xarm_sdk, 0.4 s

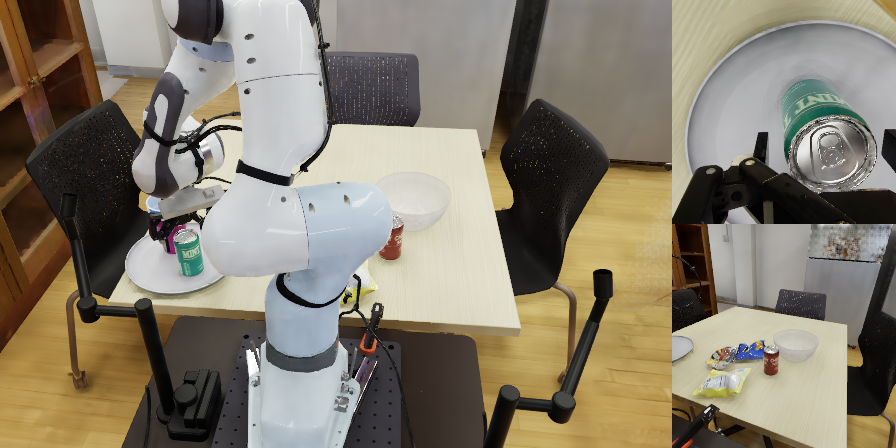R 392 328 84, 0 1 -100, -60 80 1, 83. Camera -620 -103 919, 80 7 -60, 9 -100 0
arm.set_servo_cartesian([391.9, 328.0, 84.2, 179.6, 0.0, -143.0])
arm.set_gripper_position(809)

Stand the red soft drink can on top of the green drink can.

arm.set_servo_cartesian([387.9, 323.9, 91.5, 179.6, 0.1, -143.0])
arm.set_gripper_position(850)
